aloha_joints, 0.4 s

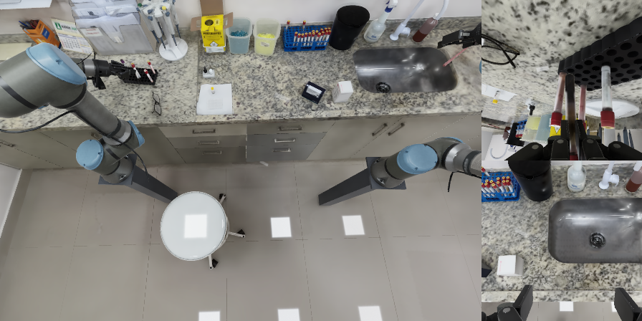R joints -73 -53 -112 -79 84 15, 363 -715 399, 47 2 -88, 2 -100 -1, 87. L joints -51 -89 -136 -58 36 275, 480 604 124, 42 -69 -59, 79 60 -14, 10. Camera -309 27 1039, 32 2 -95, 2 -100 -1
[-0.883, -1.548, -2.374, -1.006, 0.625, 4.792, 0.12, -1.268, -0.927, -1.950, -1.381, 1.470, 0.259, 1.00]

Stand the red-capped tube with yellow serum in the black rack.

[-0.680, -1.612, -2.471, -0.788, 0.427, 4.880, 0.00, -1.268, -0.927, -1.950, -1.381, 1.470, 0.259, 1.00]
